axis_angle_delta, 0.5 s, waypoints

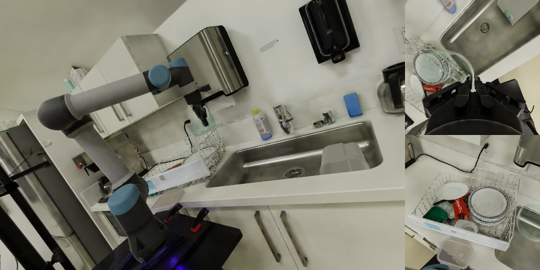R 451 -96 447, 7 12 -99, -46 -88 -14, 6. Camera -191 -807 572, 63 76 -18, 63 -63 -45

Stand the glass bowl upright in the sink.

position: 7.5 -7.1 -22.1; rotation: 0.32 -0.08 -0.94 1.5; gripper: 0.0
